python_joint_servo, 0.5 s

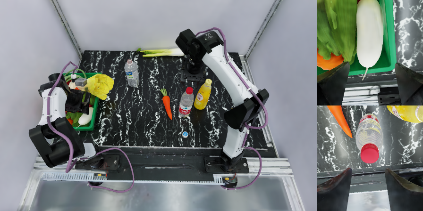R joints 34 106 123 -94 11 40, 287 -121 268, 29 -4 -96, -11 -99 1, 49. L joints 26 73 56 -56 11 32, 221 400 131, 35 -3 -94, -13 -99 -2, 65. Camera -198 8 884, 52 1 -85, 2 -100 0
right.servo_j([0.599, 1.858, 2.140, -1.638, 0.194, 0.690])
right.gripper.move(0.049)
left.servo_j([0.453, 1.272, 0.980, -0.970, 0.183, 0.565])
left.gripper.move(0.065)

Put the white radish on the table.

right.gripper.move(0.050)
left.servo_j([0.506, 1.281, 0.986, -0.962, 0.257, 0.643])
